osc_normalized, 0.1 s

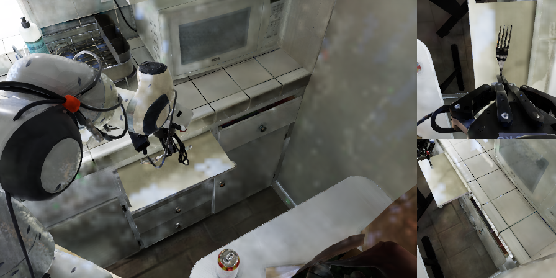R 476 41 236, 1 0 -100, 65 76 1, 5. Camera -29 -345 1077, 57 27 -78, 43 -90 0

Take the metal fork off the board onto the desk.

[0.063, 0.081, 0.007, 0.001, -0.001, 0.112, 1.00]
